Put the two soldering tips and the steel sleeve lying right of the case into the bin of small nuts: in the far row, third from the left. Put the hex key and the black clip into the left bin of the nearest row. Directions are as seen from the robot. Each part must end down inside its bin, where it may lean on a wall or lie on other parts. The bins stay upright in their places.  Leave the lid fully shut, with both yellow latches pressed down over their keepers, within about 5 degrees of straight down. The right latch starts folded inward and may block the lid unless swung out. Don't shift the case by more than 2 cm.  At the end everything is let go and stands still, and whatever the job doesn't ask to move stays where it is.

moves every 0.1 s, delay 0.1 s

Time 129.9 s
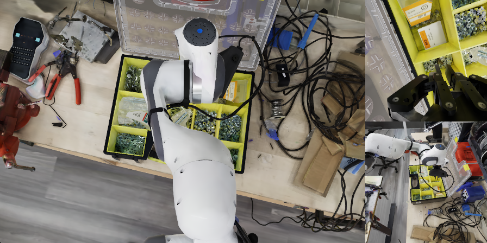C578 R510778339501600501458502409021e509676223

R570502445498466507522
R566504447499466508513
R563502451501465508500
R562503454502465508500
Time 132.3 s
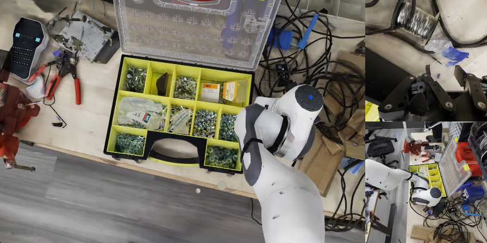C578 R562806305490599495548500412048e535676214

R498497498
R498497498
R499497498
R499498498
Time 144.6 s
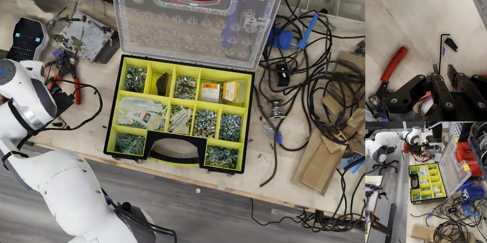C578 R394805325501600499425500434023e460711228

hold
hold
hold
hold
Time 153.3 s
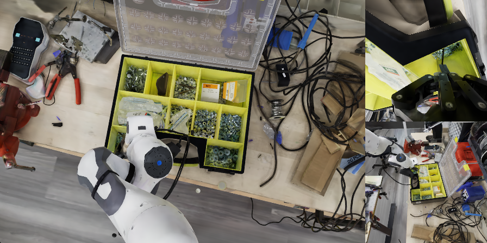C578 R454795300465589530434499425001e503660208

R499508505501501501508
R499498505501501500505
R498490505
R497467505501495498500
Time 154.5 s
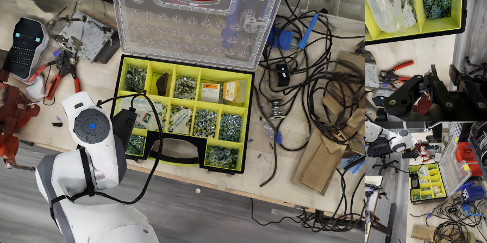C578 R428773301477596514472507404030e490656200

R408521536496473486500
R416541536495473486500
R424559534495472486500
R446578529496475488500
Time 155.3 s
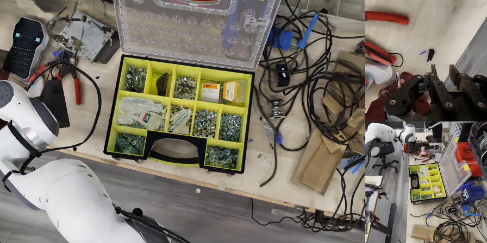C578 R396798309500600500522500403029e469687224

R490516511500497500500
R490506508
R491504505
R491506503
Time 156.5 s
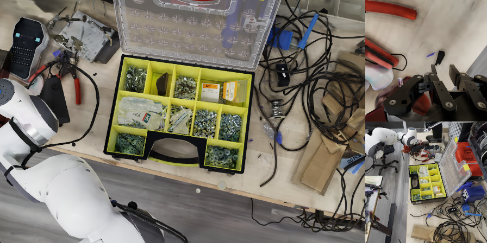C578 R394805312501600500526500403029e465696226

R500498498
R501499497
R501499498
R501499498
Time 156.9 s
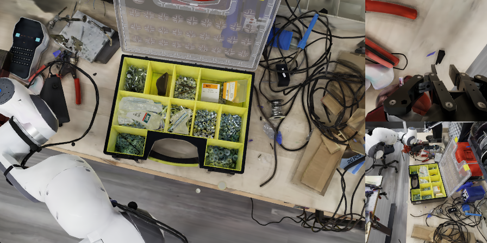C578 R393805312501600500526500403029e465697226

R501499498
R501499498
R501505500
R501510502501500501500
R501515502
R500520502
R499520502
R498518503
R497515504
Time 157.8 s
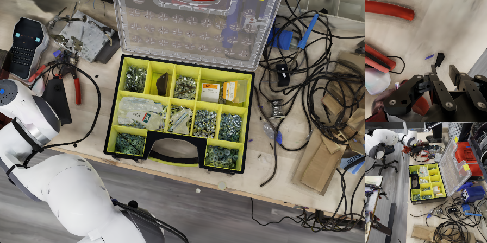C578 R394809312501600499525498403029e465698227

R497513505
R497511505
R497511505503500501500
R498510504
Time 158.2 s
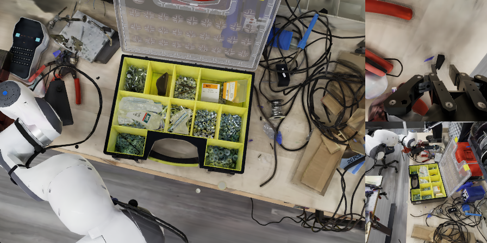C578 R394811311501600498525498403029e465699227

R499510503502500500500
R499509503
R498507503
R498506503
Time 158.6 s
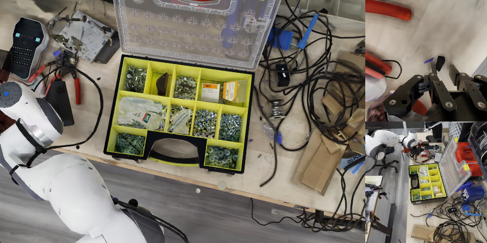C578 R395813311501600498525498403029e465700227

R497505503
R497505504
R497505504
R498504503
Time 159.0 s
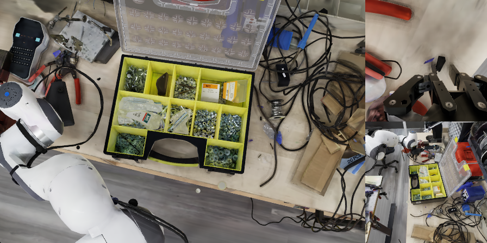C578 R394813311501600499525498403029e465700227

R499502502
R500501502
hold
hold
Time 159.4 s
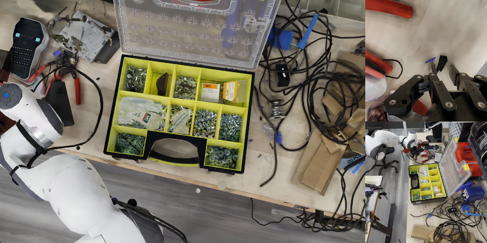C578 R394814312500600500526500403029e464700227

hold
hold
hold
hold
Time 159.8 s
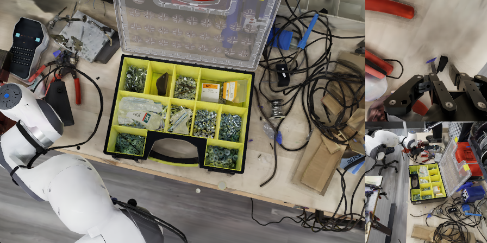C578 R394814312501600500526500403029e464700227

R500500500500500500471
R500500500500500500471
R500500499499500500474
R500501498499501500484
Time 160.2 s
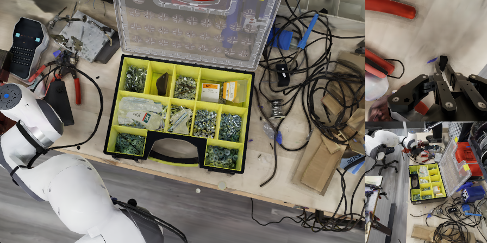C578 R394814312500600501526501404013e464700227

R500491498499501500490
R500482498499500500490
R501457498499510500490
R501433498499519500490
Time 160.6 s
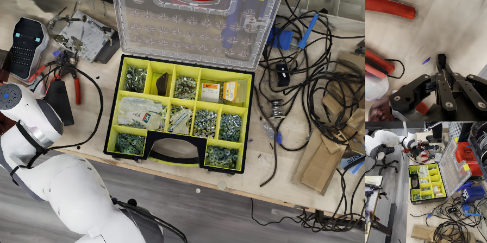C578 R394813313500600501525501403010e465699227

R509410494499531500490
R518397489498539500490
R542407480498545500490
R564423471497547499490
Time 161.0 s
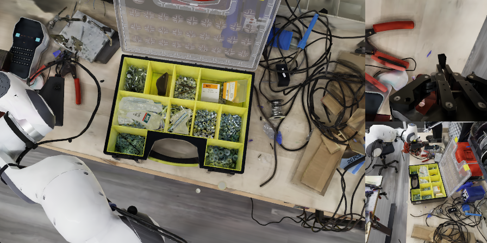C578 R394792315500600502495502400010e467690224

R585451463497548499490
R597471457496549500490
R602485454497549501490
R601491452498549502490
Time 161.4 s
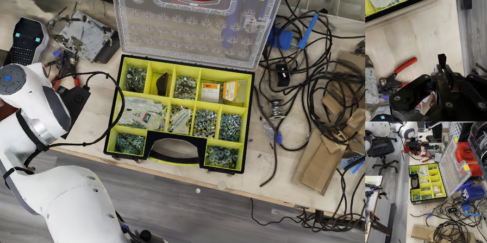C578 R415777313502600501448502414010e475672215

R598494451499549502490
R594494451500549502490
R577508456500539502490
R560522461501528503490
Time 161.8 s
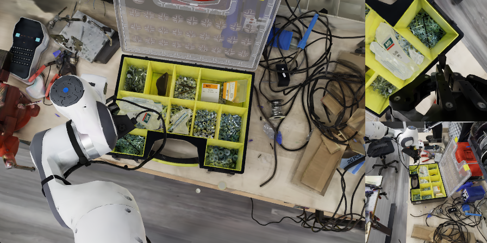C578 R445779305503600499414502449010e484661206

R534538470501516503490
R515550478501509503490
R502546485500504503490
R497541491500502502490
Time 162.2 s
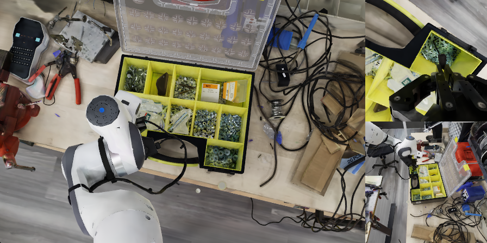C578 R458790299502600500406502465010e487658204

R496531495
R496523496
R496512497
R496504497
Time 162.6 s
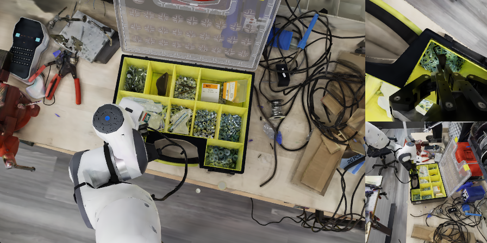C578 R458801297502600499406501466010e486662209

R496498498
R496495498
R496495498
R496495498
R497495497
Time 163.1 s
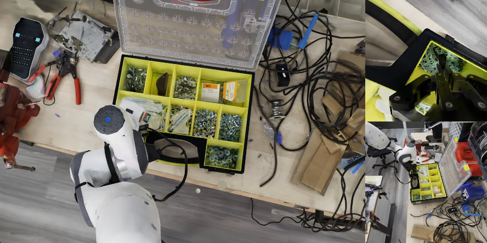C578 R458803297502600499406501466010e486663210

R497495497
R498495497
R499496497
R501497496
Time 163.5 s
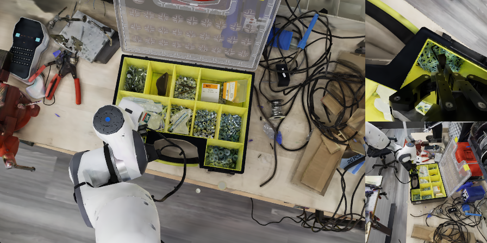C578 R457802297501600500406500467010e486663209

R502499496
R502500497
R501500498
hold
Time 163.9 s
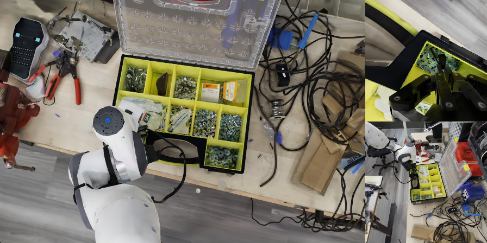C578 R457801297500600500406500467010e486662209

hold
hold
hold
R500501501500500500514
R500501501500500500509
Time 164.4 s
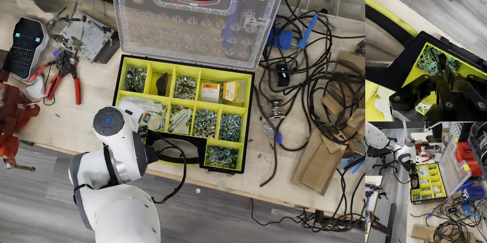C578 R457801296500600500406500467010e486662208

R500492501500500500509
R500482501
R502457502502501500500
R503434501503502501500
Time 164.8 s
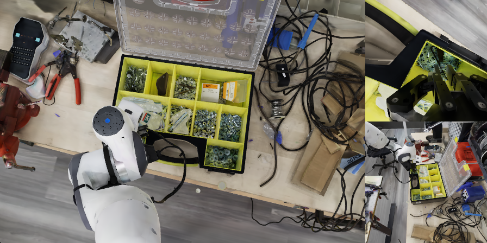C578 R457799297500600501406500467019e486661207

R516417506508505501540
R529410511512508501540
R548418519514511501540
R562429525515512501540
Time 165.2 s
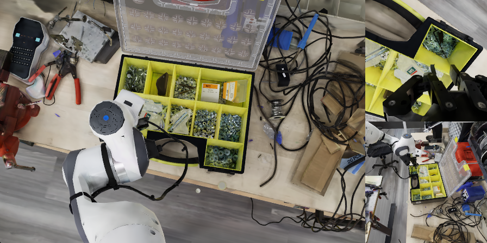C578 R460777303498599511404501470037e490653197

R570440531516512500531
R572447537517512500521
R570450541517511500512
R568450542518510500500
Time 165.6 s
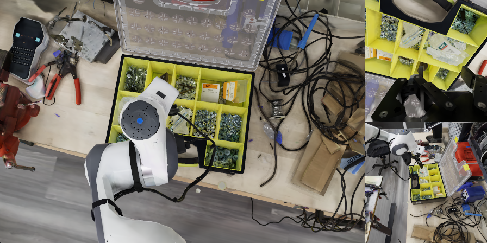C578 R480756313498596528401503484071e496648186

R568448544518509500500
R567446547518508500500
R567444549517508500500
R566444551517508500500
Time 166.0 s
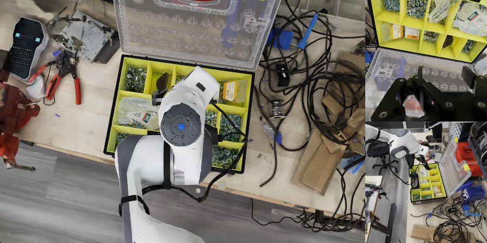C578 R501740324501589545400503496072e500647183

R566444553517509500500
R566445555518509500500
R565451561518509500500
R565456567517509500500
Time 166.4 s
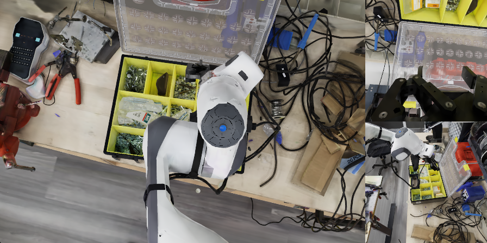C578 R521722336505579561400501508072e503647184

R556476580512506500500
R547493591508503499500
R531508588504501498500
R518519580
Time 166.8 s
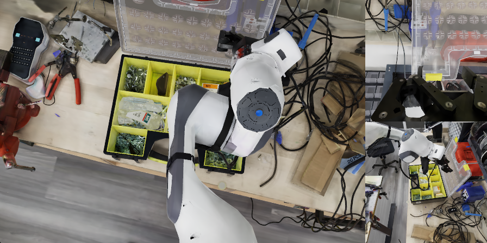C578 R538711352510571570401498516072e505652194

R508521565
R504517553
R503511541
R503508532
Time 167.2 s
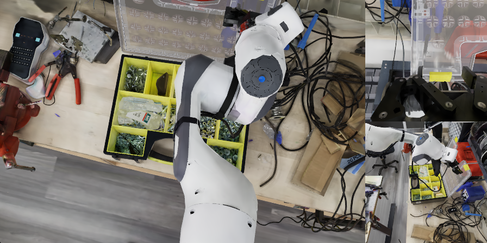C578 R541716367511570571401499516072e507661209

R502506524
R501506518
R500506514
R499507512
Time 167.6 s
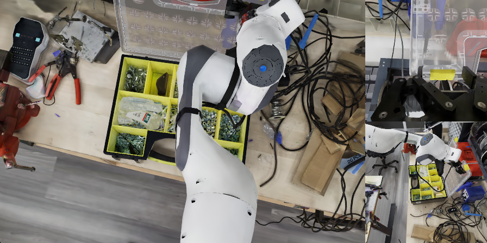C578 R542716371511569571401500516072e507664213

R499507510
R499506510
R500503508
R500499505
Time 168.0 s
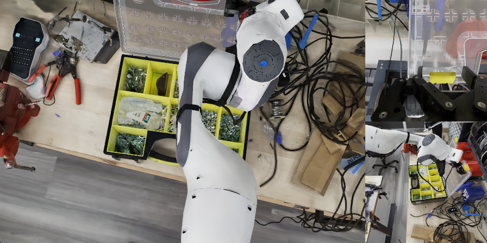C578 R542718373510570570401499515072e508666215

R500498502
R500497499
R500498498
R499499497
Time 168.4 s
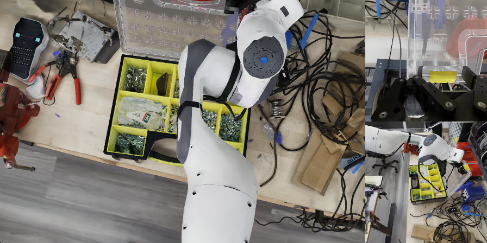C578 R542718375510570571401499515072e508667216

R499500497
R499500497
R499500497
R499500497
R499500497
R499500497
R499500497500500500460
R499500497500500500460
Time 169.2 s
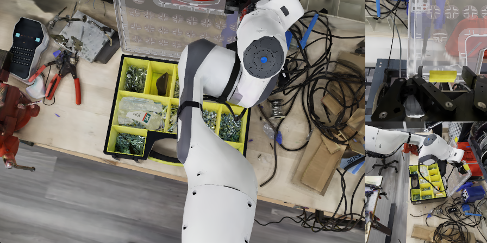C578 R542718375510570571401499515070e508667216

R499500497500500500460
R500500497500500500460
R500500497500500500460
R500500498500500500460
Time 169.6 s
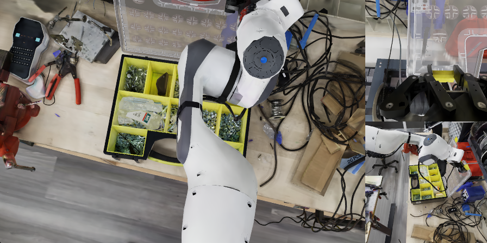C578 R542718375510570571401499515042e508667216

R500499493499500500460
R499497489499500500460
R497494476497500500490
R496491463495500501490
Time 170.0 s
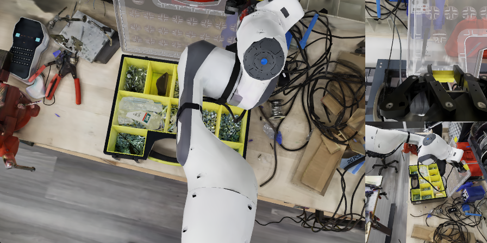C578 R542717373510570570401499515042e508665214

R493489443493500501490
R490488427491500501490
R488492413490500501490
R487497404489500501490
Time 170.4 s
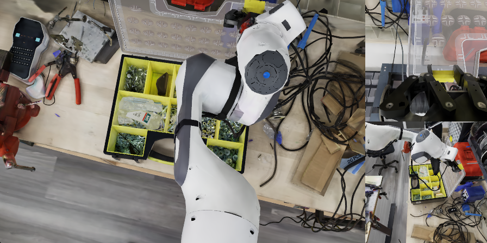C578 R540714361509574567401498514042e507657204

R487505400489500501490
R487512400489500501490
R487521402489500500490
R488527405489501500490
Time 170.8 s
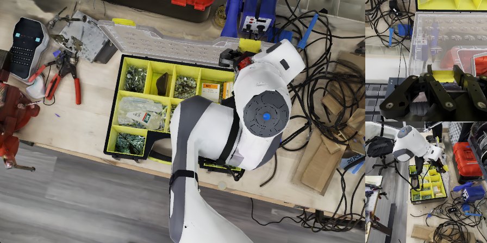C578 R536715335507581559401498514042e505647183

R489536410489501500490
R489542415489501500490
R490549421489501500490
R491554426489501500490
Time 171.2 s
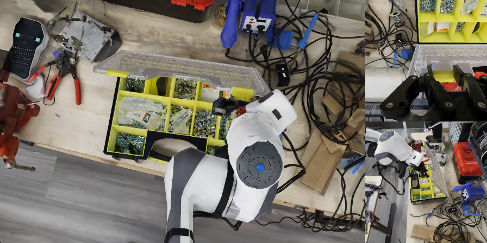C578 R532724308506587550401498514042e504643164

R492559434489501500490
R493562441490501500490
R495565450491501500490
R496565459492501500490
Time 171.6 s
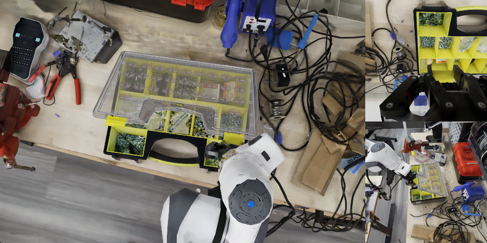C578 R529744285504593537401498514042e503643153

R498564470494501499490
R499564476494501499490
R500559484495500499490
R501555489495500500490
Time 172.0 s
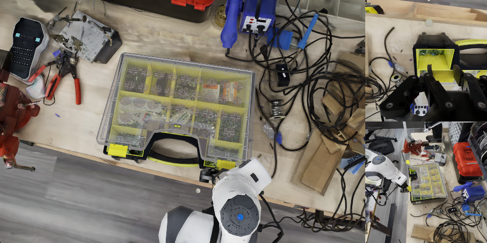C578 R527766272503596528401499515042e503643157

R503546495495500500490
R504540499496500500490
R504537502496500500490
R504536503496500500490
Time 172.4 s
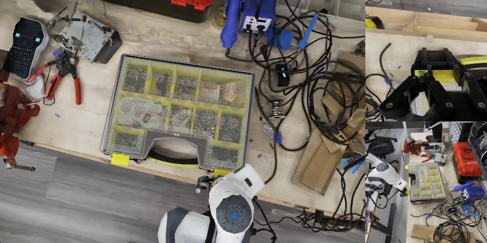C578 R526781268503597523401499515042e504644167

R505531504
R505526505
R505518506
R505511507
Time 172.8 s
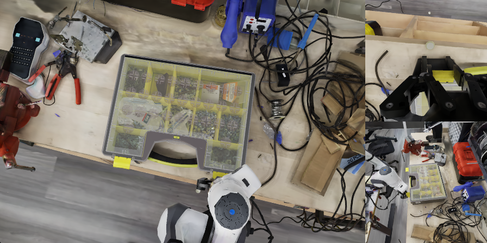C578 R526789267503598520401499515042e505645175

R505506507500500500520
R505505508500500500520
R505495505500500500520
R504483505500500499512
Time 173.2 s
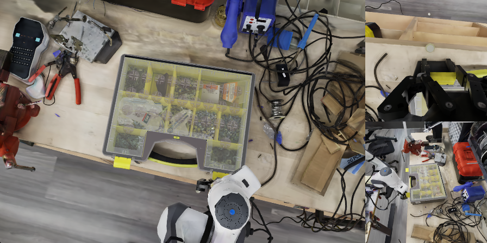C578 R526791266502598519401499515055e505645176

R504470506
R504460504
R506464505
R506471505
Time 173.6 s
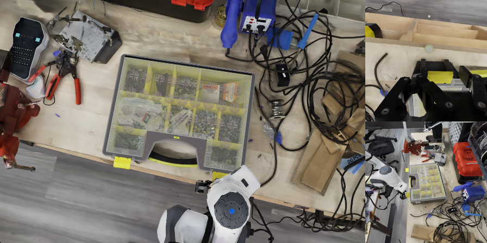C578 R525787265502598518401499513062e504645173

R506481505
R505488505
R505491506
R506491506
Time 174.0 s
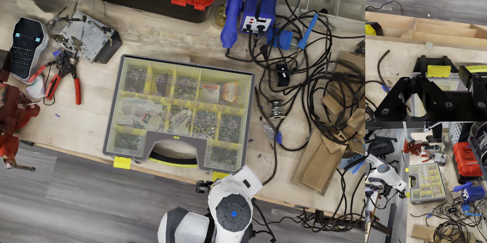C578 R525783265502598519401499513062e504644168

R505492507
R504493506
R502495505
R501497504
